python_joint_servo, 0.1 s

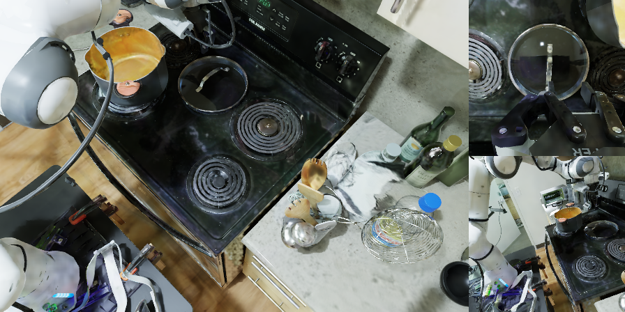R joints 4 34 10 -87 -8 122 20, 698 145 181, 4 0 -100, 8 100 0, 45. Camera 208 -416 936, 34 29 -89, 66 -75 1
arm.servo_j([0.074, 0.592, 0.168, -1.520, -0.133, 2.134, 0.341])
arm.gripper.move(0.045)

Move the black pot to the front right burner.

arm.servo_j([0.077, 0.456, 0.208, -1.712, -0.118, 2.157, 0.296])
arm.gripper.move(0.044)
